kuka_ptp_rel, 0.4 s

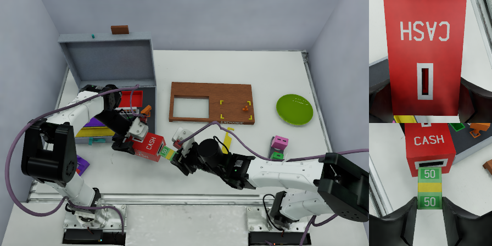R joints 65 75 32 19 4 0, 170 36 149, 43 80 -42, 88 -47 2, 35. L joints -10 94 63 -68 43 103, 233 173 119, -23 -65 -72, -94 34 0, 72. Camera -166 6 976, 49 0 -87, 1 -100 0

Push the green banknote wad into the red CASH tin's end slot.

R: PTP_REL {A1 -0.46, A2 0.36, A3 0.39, A4 -0.23, A5 0.00, A6 0.00}
R: GRIP(21.7)
L: PTP_REL {A1 0.00, A2 0.00, A3 0.00, A4 0.00, A5 -0.20, A6 0.02}
L: GRIP(58.7)
